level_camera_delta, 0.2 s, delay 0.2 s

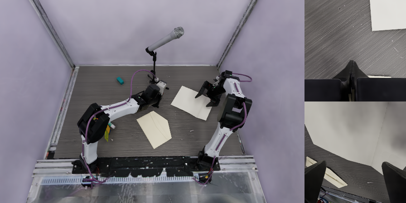R 346 876 532, -34 91 23, 80 41 -44, 91. L 60 853 511, 48 63 61, 82 -8 -57, 0. Camera 951, 2 86 51, 100 -2 0

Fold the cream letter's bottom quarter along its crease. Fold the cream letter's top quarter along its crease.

R508513511499503513500 L601522572514518497500
